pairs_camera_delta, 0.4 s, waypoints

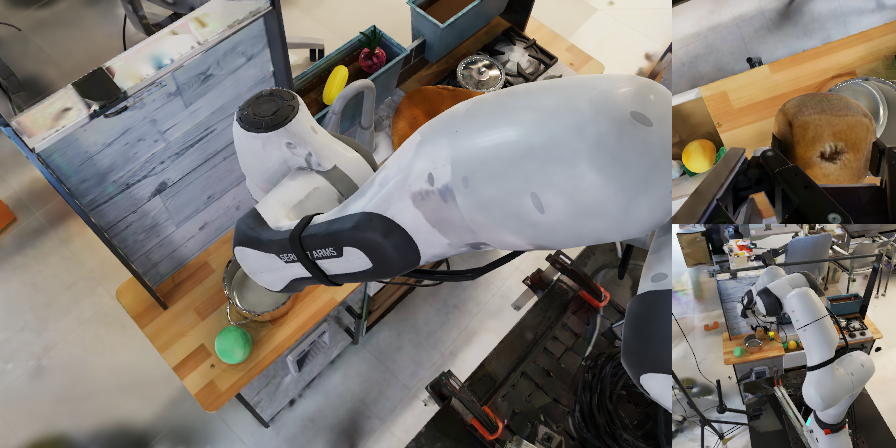R -61 51 865, 3 50 87, -91 37 -18, 63. Camera 944, 0 -45 -89

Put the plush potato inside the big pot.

position x=-60 y=+6 z=+9 rotation rx=+2.8 ry=-0.8 rz=+0.9 grip=-40
